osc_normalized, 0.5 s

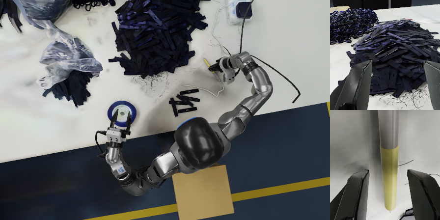R 244 -273 18, 25 34 -91, 0 94 35, 29. L 244 182 244, 75 -66 -4, -66 -75 1, 40. Camera 133 69 1112, 5 -4 -100, -51 -86 1

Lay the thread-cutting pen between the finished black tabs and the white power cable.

[-0.018, -0.032, 0.168, 0.087, -0.006, -0.044, 0.04, 0.000, 0.000, 0.000, 0.000, 0.000, 0.000, -0.01]
